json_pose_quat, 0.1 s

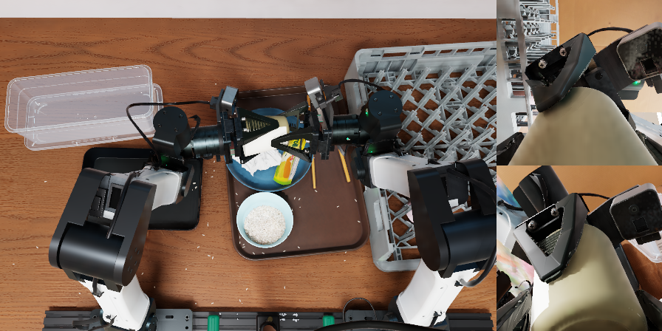R 345 -12 207, -3 100 -1, 85 3 -52, 64. L 344 0 206, 14 -99 -1, 3 0 100, 65. Camera 26 39 914, 34 0 -94, 0 -100 0
{"right": {"position": [0.345, -0.012, 0.207], "rotation": [0.621, -0.613, -0.356, -0.333], "gripper": 0.064}, "left": {"position": [0.344, 0.000, 0.206], "rotation": [0.704, 0.707, 0.059, 0.039], "gripper": 0.065}}

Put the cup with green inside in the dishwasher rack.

{"right": {"position": [0.346, -0.013, 0.207], "rotation": [0.620, -0.615, -0.353, -0.337], "gripper": 0.023}, "left": {"position": [0.343, 0.001, 0.207], "gripper": 0.091}}
